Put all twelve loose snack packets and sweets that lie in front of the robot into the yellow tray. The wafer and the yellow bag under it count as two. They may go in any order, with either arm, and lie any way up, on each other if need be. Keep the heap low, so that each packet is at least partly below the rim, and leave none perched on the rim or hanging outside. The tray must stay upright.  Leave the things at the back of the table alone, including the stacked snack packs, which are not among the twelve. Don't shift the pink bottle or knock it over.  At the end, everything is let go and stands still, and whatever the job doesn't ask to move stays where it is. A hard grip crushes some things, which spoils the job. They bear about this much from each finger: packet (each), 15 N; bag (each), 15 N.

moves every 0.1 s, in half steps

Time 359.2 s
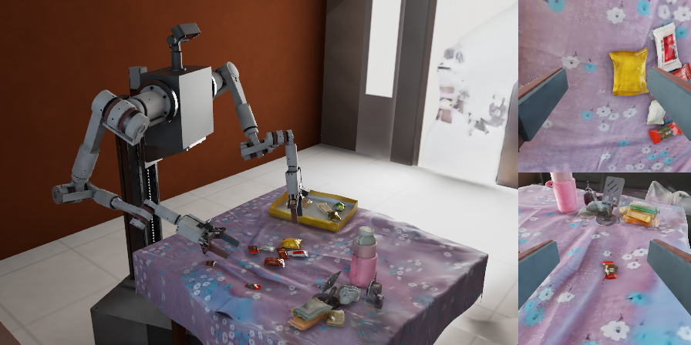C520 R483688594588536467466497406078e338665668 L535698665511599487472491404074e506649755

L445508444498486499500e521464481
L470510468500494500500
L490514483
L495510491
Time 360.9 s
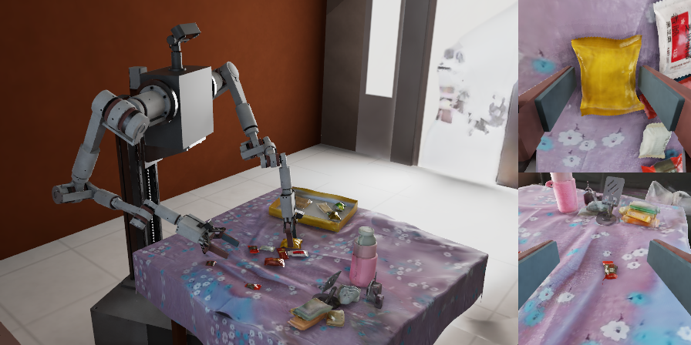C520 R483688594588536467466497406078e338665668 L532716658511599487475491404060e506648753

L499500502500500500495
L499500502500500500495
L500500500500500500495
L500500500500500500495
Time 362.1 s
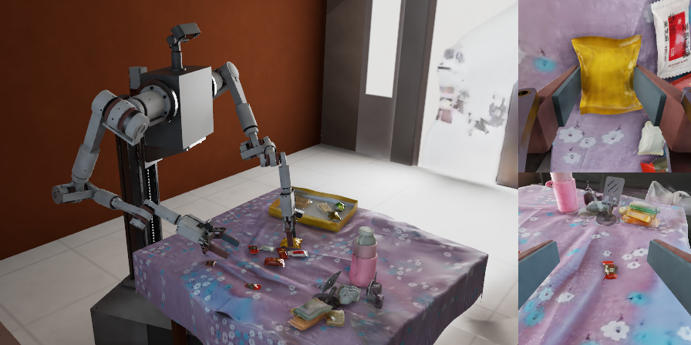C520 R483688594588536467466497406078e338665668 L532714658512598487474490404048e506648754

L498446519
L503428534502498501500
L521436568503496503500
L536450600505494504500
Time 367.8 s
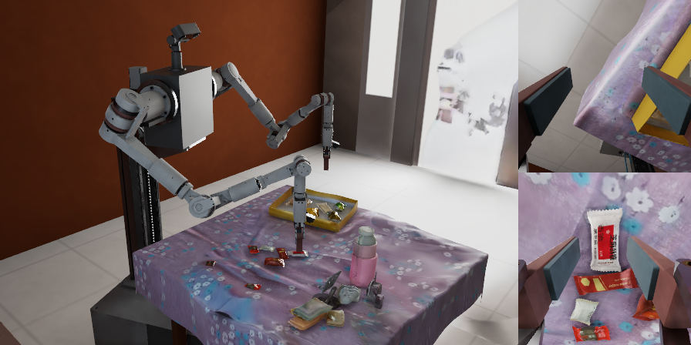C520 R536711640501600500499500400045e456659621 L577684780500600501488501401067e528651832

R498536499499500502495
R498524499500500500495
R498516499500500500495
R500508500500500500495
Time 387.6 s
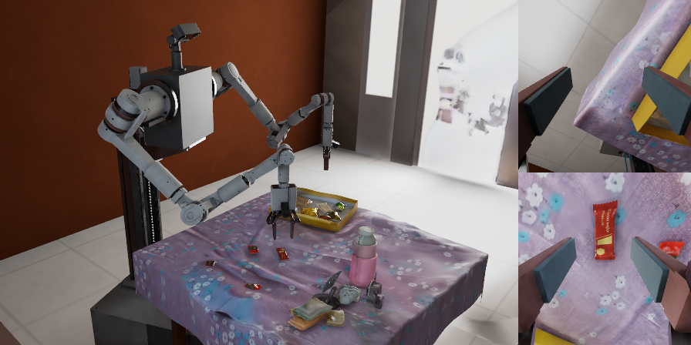C520 R522700640500600499401500485053e450665622 L577684780500600501488501401067e528651832

hold
hold
R498514499500500500495
R498528499500500500495
R496546498500500500495
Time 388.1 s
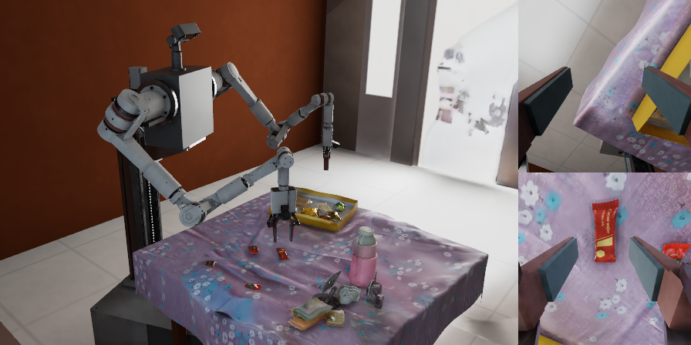C520 R522704641501600500401501485049e448666622 L577684780500600501488501401067e528651832

R498558499500500500495
R496554498501500503495
R496542500502500501495
R498528499500500500495
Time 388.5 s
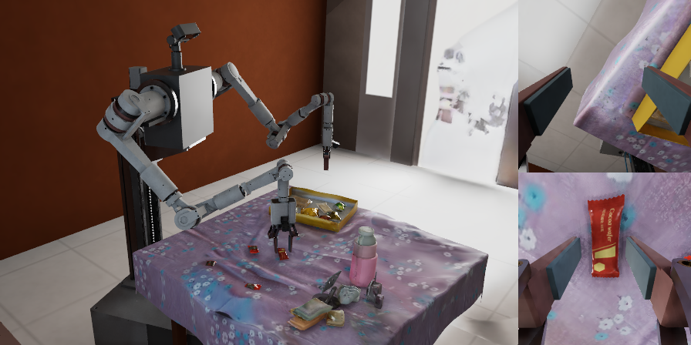C520 R522714641500600501401501485043e445669622 L577684780500600501488501401067e528651832

R498520499499500502495
R500508500500500500495
R498502499500500500495
R498500499500500500495
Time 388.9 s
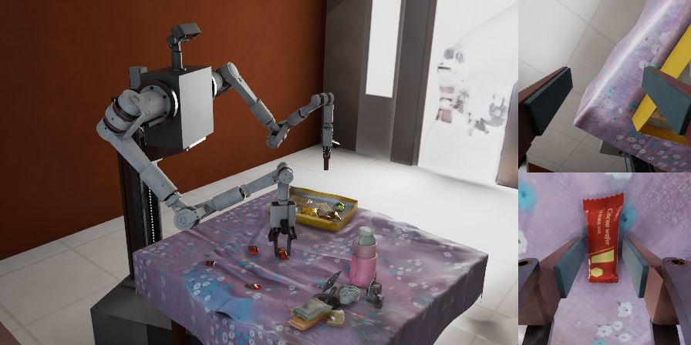C520 R522716640500600500401500485037e444669622 L577684780500600501488501401067e528651832

R500500500500500500495
R500500500500500500495
R500500500500500500495
R502500501500500500495
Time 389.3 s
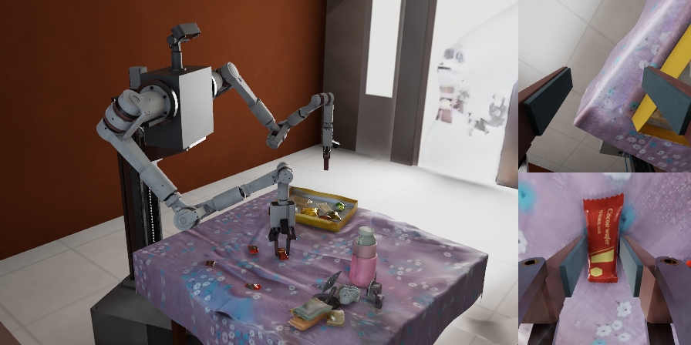C520 R521716640500600500401500485033e444669622 L577684780500600501488501401067e528651832

R500500500500500500495
R500500500500500500495
R502500501500500500495
R500500500500500500508
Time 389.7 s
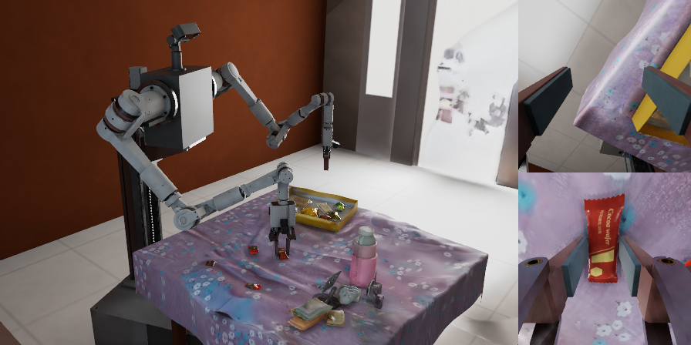C520 R521716640500600500401500485031e444669622 L577684780500600501488501401067e528651832

R500484500
R500468500
R505442515
R509424530502500496500
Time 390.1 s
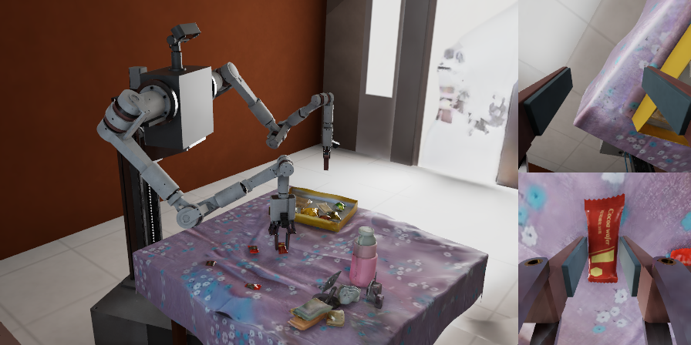C520 R521708642500600500401500485031e447667624 L577684780500600501488501401067e528651832

R521430574505498493500
R526448609507496494500
R527468626509494493500
R529482632510494491500
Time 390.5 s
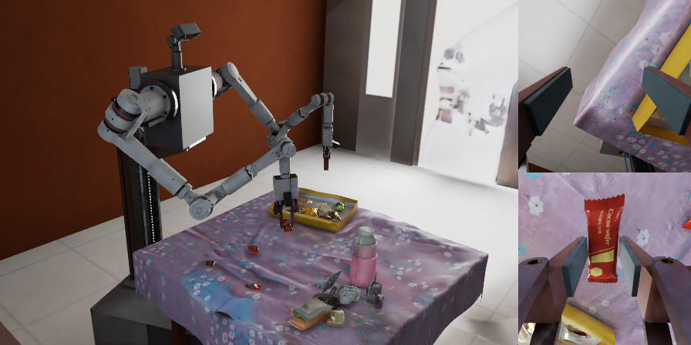C520 R527698664505600506402506483031e454663635 L577684780500600501488501401067e528651832

R527492631510494491500
R526494633512492492500
R526494633512492492500
R526494633512494492500
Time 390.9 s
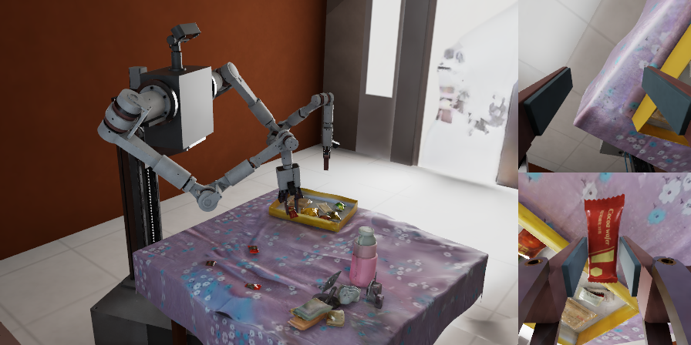C520 R534697692511598515403514479031e456661650 L577684780500600501488501401067e528651832

R526494633512494492500
R526494633510494491500
R524496628509494493500e520472541
R524498628509494493500e524466536
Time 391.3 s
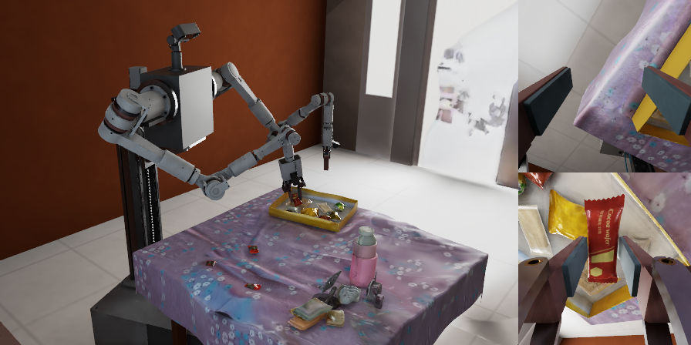C520 R540696720517596524405522477031e459656661 L577684780500600501488501401067e528651832

R523508603504496495500
R517514594503496497500
R514526560
R512540533499498497500
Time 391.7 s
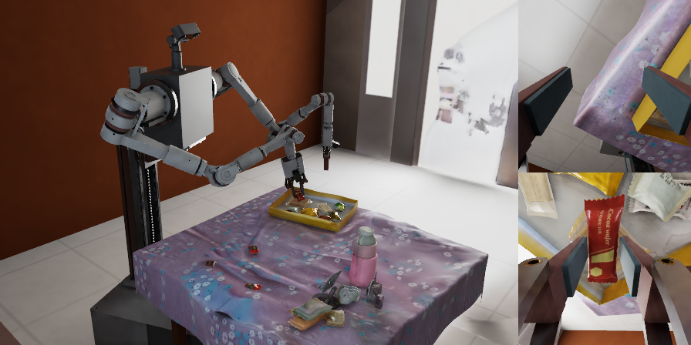C520 R543700738519594527406525476031e465649661 L577684780500600501488501401067e528651832

R506534516
R500528500
R498514499
hold
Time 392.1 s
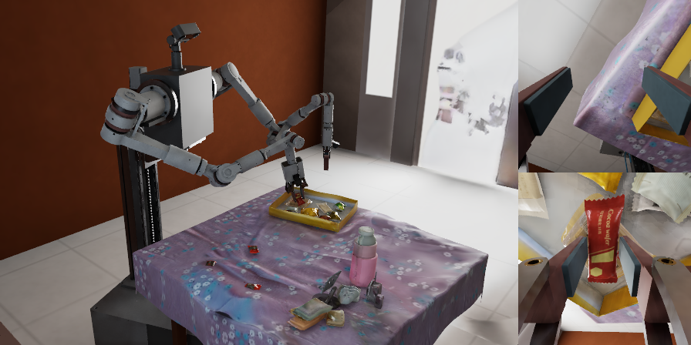C520 R544704739519594527406526475031e465649661 L577684780500600501488501401067e528651832

hold
hold
R499498497500500500520
R499496497500500500520
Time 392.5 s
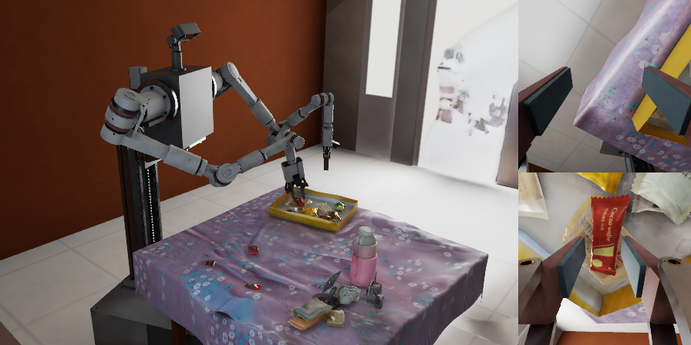C520 R544704739519594527406525476041e465649660 L577684780500600501488501401067e528651832

R496484494500500500515
R493470491
R478466460499502502500
R464466431
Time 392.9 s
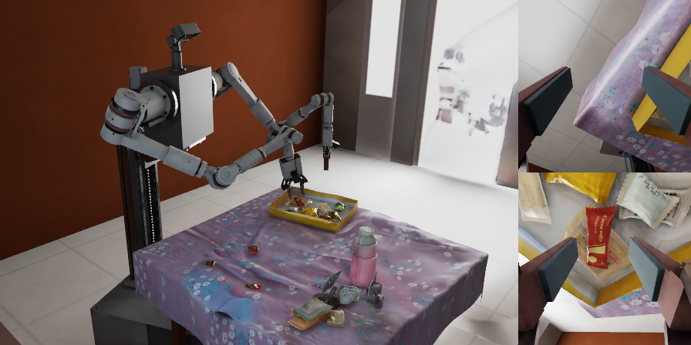C520 R540699733518595526406525475050e465651656 L577684780500600501488501401067e528651832

R453482402494502504500
R444490387491504505500
R440496381491506507500
R438502380490508509500
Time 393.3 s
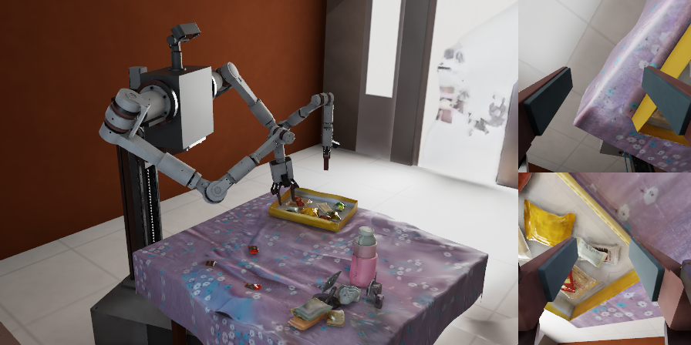C520 R527697709514597519404518477050e460658641 L577684780500600501488501401067e528651832

R440502381487508510500
R440502381487506510500
R440502379487506510500
R440502379487508510500
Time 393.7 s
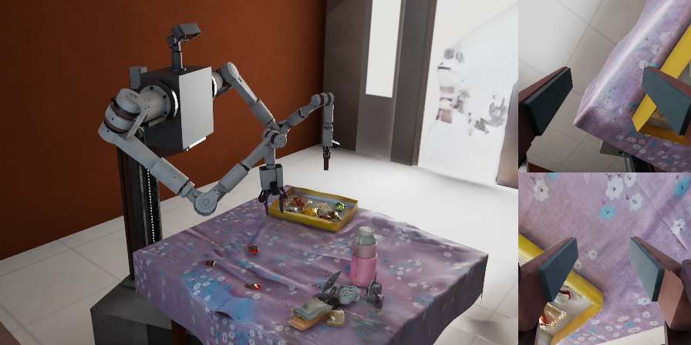C520 R514697684507599509402509480050e454663627 L577684780500600501488501401067e528651832

R442502382490508509500
R439502383490506509500
R443504389491506507500
R448506398493504506500e450520448
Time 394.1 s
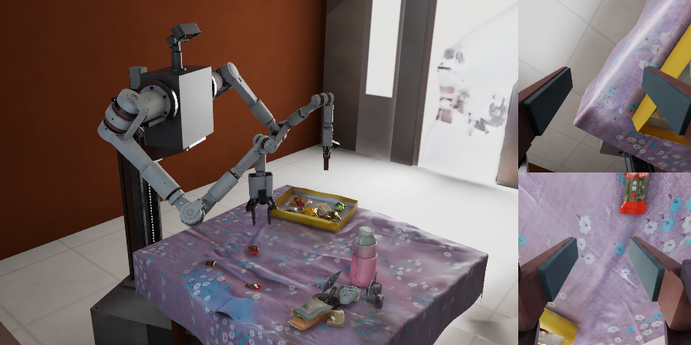C520 R502697660501600502401502484050e446666613 L577684780500600501488501401067e528651832

R456508414496504505500e452518460
R464508432
R478512460
R489516476
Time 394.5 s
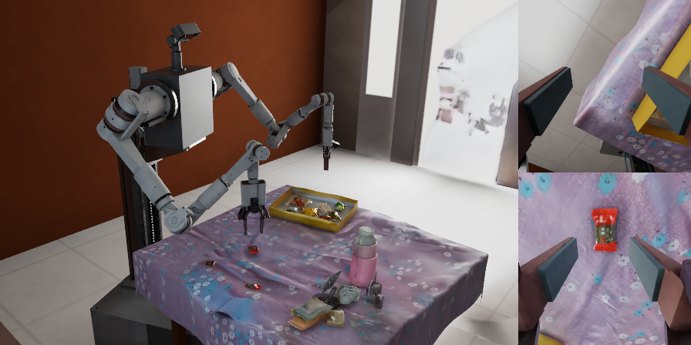C520 R496699648500600501401500486050e438668606 L577684780500600501488501401067e528651832

R493510491
R497502497
hold
hold
R500514500498498499495
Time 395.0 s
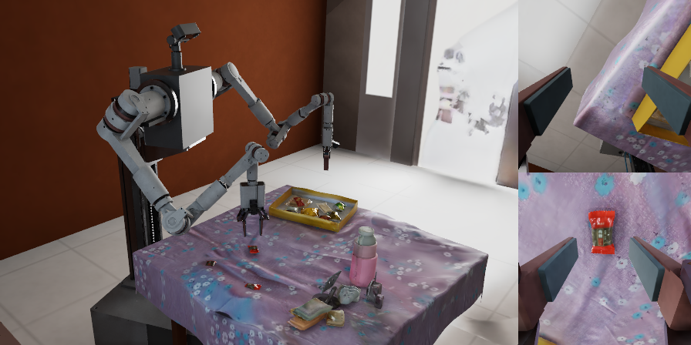C520 R495701647500600500401500486050e436669606 L577684780500600501488501401067e528651832

R503526499498498499495
R501544498499498502495
R501556498499498502495
R498554499499498502495
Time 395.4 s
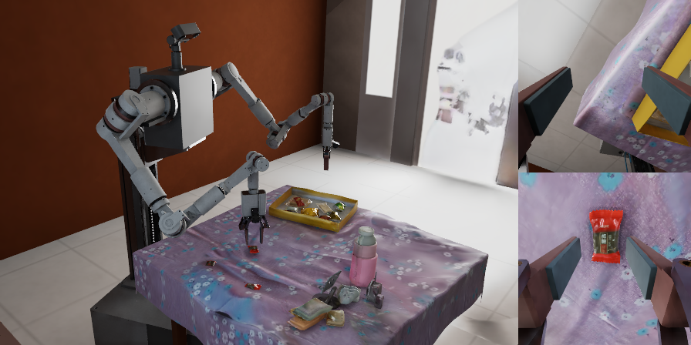C520 R496710647500600500401500484043e433671605 L577684780500600501488501401067e528651832

R496542498500500500495
R496526498500500500495
R496516498499500502495
R500508500500500500495
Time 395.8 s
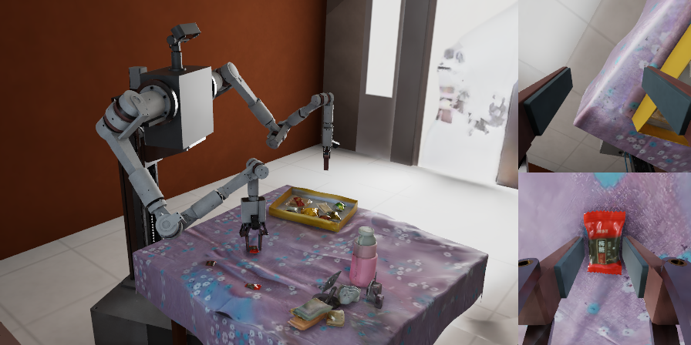C520 R496715647500600500401500484037e430672605 L577684780500600501488501401067e528651832

R499502502500500500495
R500500500500500500495
R500500500500500500495
R500500500500500500495
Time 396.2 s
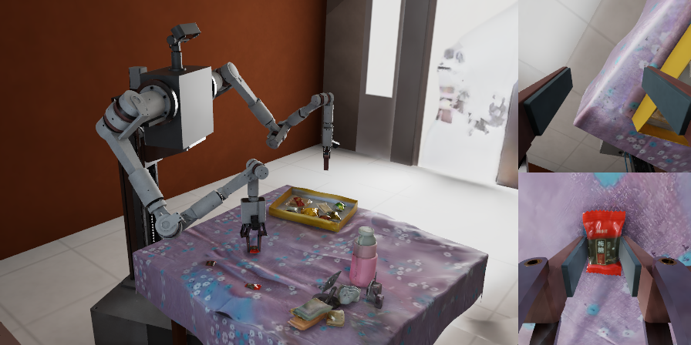C520 R496715647500600500401500484031e430672605 L577684780500600501488501401067e528651832

R500500500500500500495
R500500500500500500495
R500500500500500500495
hold
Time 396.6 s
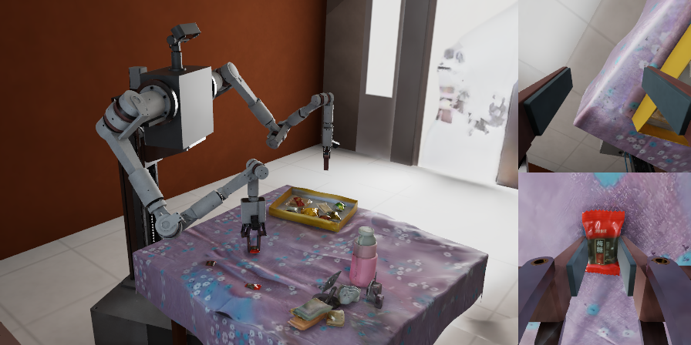C520 R496715647500600500401500484027e430672605 L577684780500600501488501401067e528651832

hold
R500482500500500500495
R500464500500500500507
R516438518503498497500
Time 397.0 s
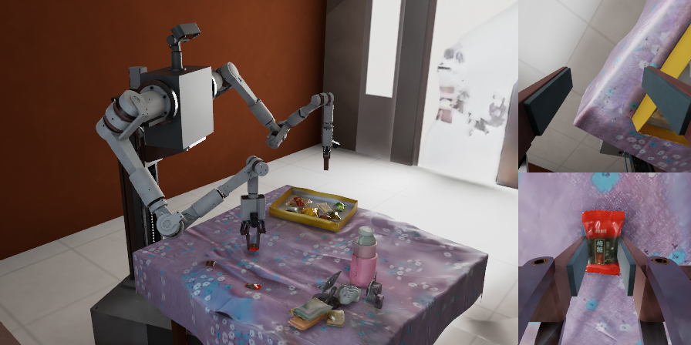C520 R495711647499600500401499484027e433671606 L577684780500600501488501401067e528651832

R531416535504498495500
R562430570508498492500
R584454599513496490500
R587474608515496489500e552488583
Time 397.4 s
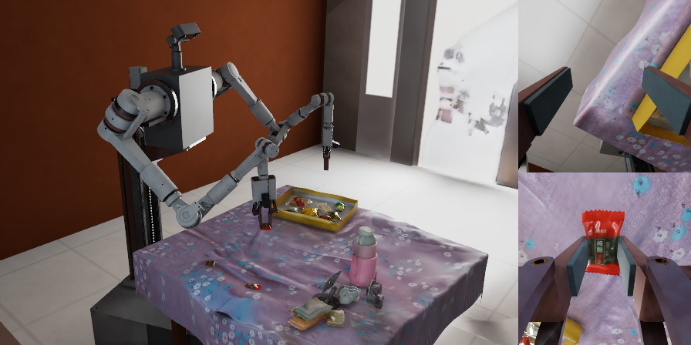C520 R510698663506600507402507482027e446666616 L577684780500600501488501401067e528651832

R589486612514496487500e539492586
R587492617516494487500
R589492614519494486500
R588492611519496486500
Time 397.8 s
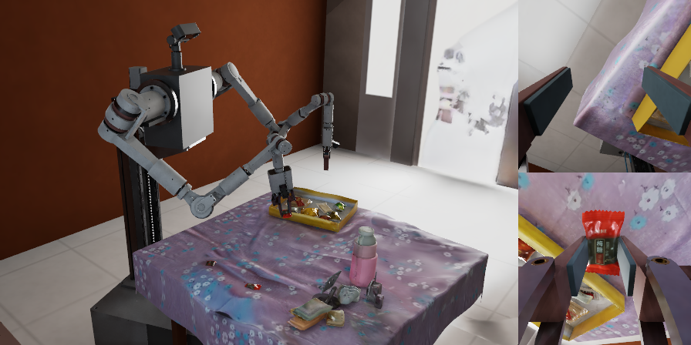C520 R529696687515597521404519481027e454663631 L577684780500600501488501401067e528651832

R586494610519496486500
R588492611517494485500
R588494611516494487500
R585494612515496489500
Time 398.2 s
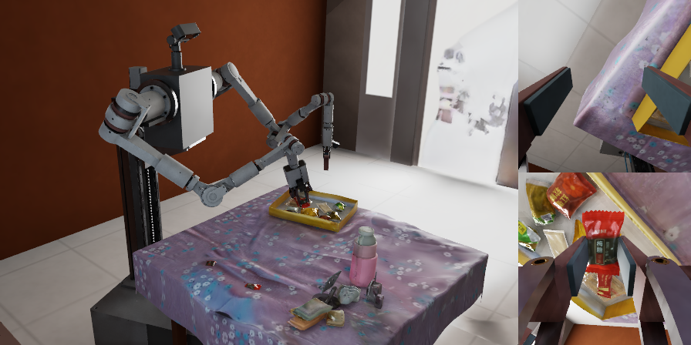C520 R549695710524591533407532481027e460658643 L577684780500600501488501401067e528651832

R584496609515496489500
R576506597512496492500
R563520581506498496500
R542530559504498495500
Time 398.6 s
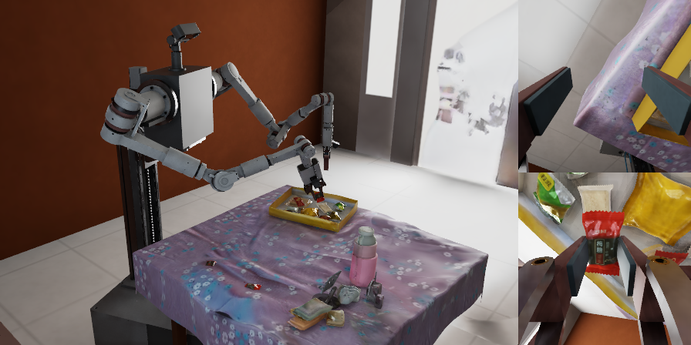C520 R564698730530586541410539482027e466650655 L577684780500600501488501401067e528651832

R527542540
R511538515
R501530503
R499516502
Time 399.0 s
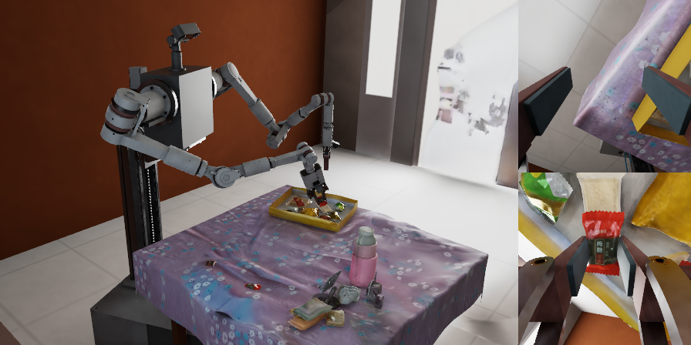C520 R567704732530586541410540482027e466648658 L577684780500600501488501401067e528651832

R497506501
hold
hold
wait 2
R501498498502500501524
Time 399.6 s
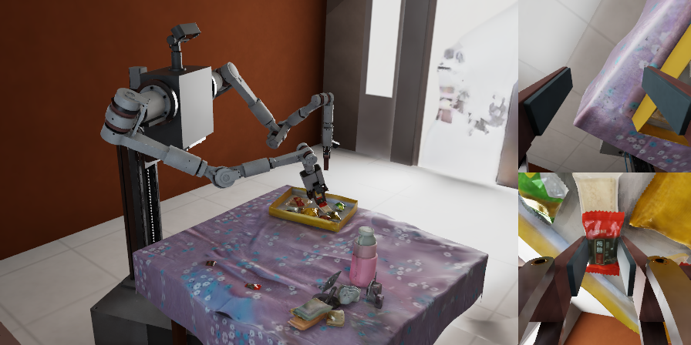C520 R567705733530586542410540482030e466648658 L577684780500600501488501401067e528651832

R501496498502500501524
R495484491500500500518
R489472485
R476466455498496499500
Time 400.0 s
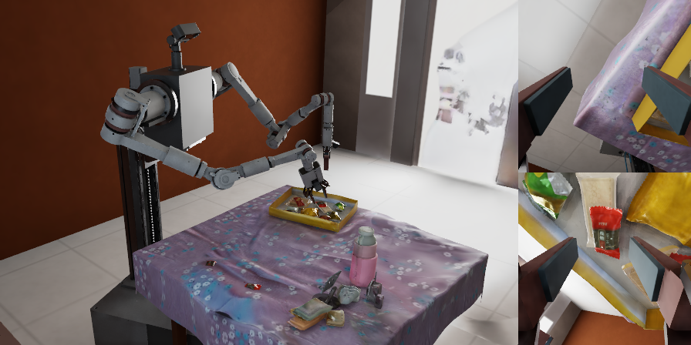C520 R564700730529586542410540481050e466650655 L577684780500600501488501401067e528651832

R461466427498494499500
R452480397494490499500e480536413
R444488381491484501500e479532406
R445496374489480500500
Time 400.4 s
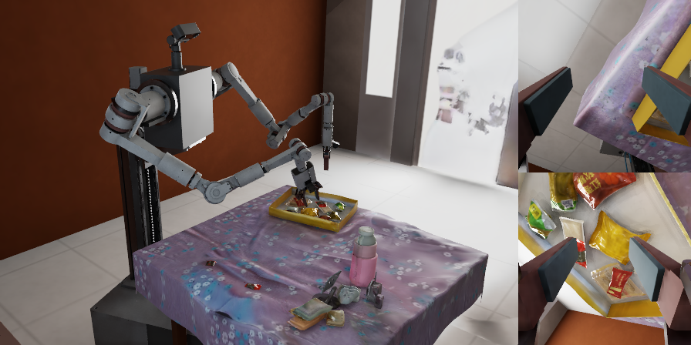C520 R553696709525588540413538469050e461656639 L577684780500600501488501401067e528651832

R443502374488478502500
R446502377487478501500
R445500374485476500500
R443502374484472502500
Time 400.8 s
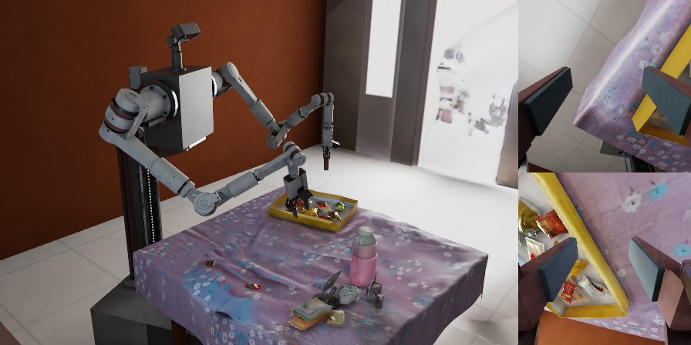C520 R540696683516592534421533449050e456660621 L577684780500600501488501401067e528651832

R443502374484472502500e473506436
R443502374482472501500e471506440
R443500378484472502500
R442500375482470501500
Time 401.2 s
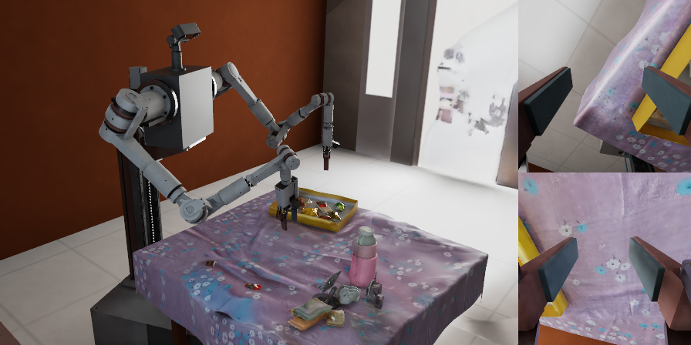C520 R527697657508596525435524428050e450660607 L577684780500600501488501401067e528651832

R444502376482470501500
R443502374482470501500
R443500374484472502500e455496437
R440500375484474502500e450498440
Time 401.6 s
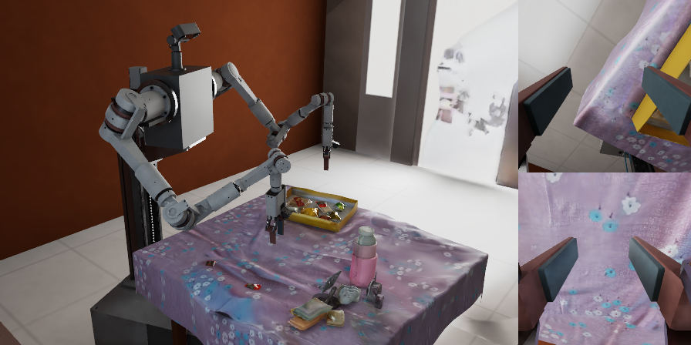C520 R515697631503599513454513412050e442658591 L577684780500600501488501401067e528651832

R441500377485476500500
R440502375487478501500
R440502375488480502500
R442502380488482502500
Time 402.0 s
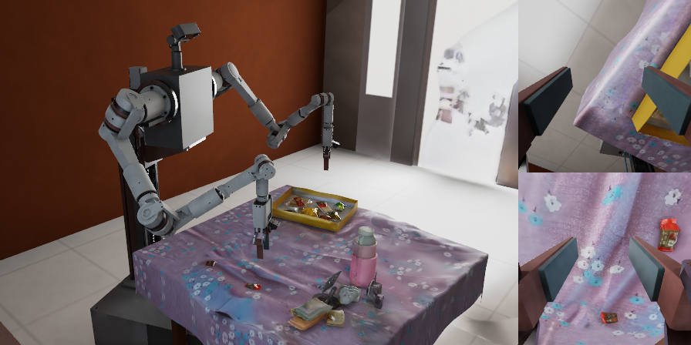C520 R503697605501600504470504405050e429655577 L577684780500600501488501401067e528651832

R445502390490486502500e433490452
R456506410493492501500e442496467
R463508428496496500500
R476512455
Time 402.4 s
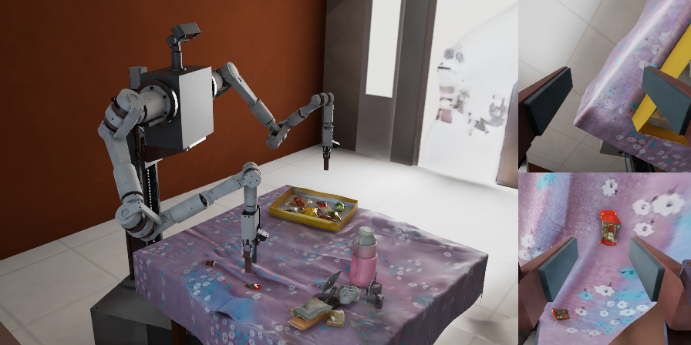C520 R494699587500600499476499403050e418653569 L577684780500600501488501401067e528651832

R487516475
R494508489
R497502497
hold
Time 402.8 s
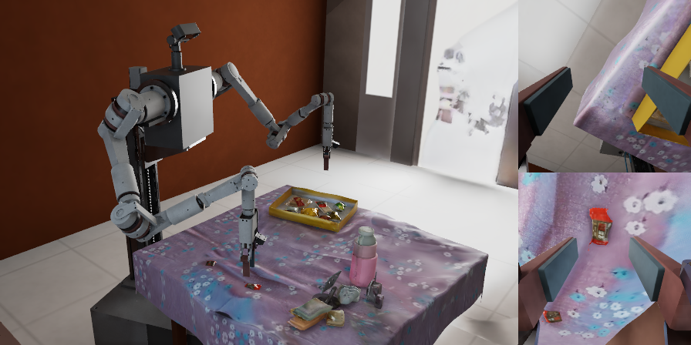C520 R493700585500600499476499403050e415654568 L577684780500600501488501401067e528651832

hold
R504512502502504501495
R506526502502506501495
R506544502500512500495
R507558503500516500495
